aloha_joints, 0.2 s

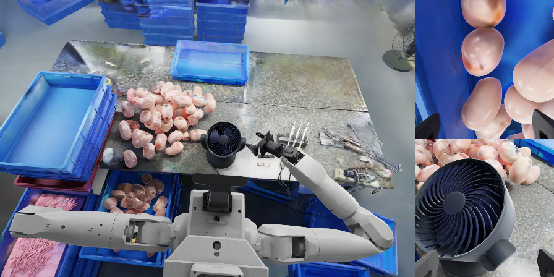R joints -20 -81 20 133 -80 -31 6, 487 -174 312, 57 70 -43, 78 -62 1, 83. L joints 5 101 -86 -134 -90 -4 23, 65 370 -109, 8 -17 -98, 6 99 -16, 77. Camera -94 35 1304, 50 2 -87, 7 -100 2
[0.080, 1.755, -1.498, -2.331, -1.577, -0.069, 0.404, 0.85, -0.349, -1.417, 0.349, 2.326, -1.402, -0.545, 0.108, 0.92]

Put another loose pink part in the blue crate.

[0.141, 1.870, -1.395, -2.441, -1.542, -0.209, 0.449, 0.87, -0.349, -1.417, 0.349, 2.326, -1.402, -0.545, 0.108, 0.94]
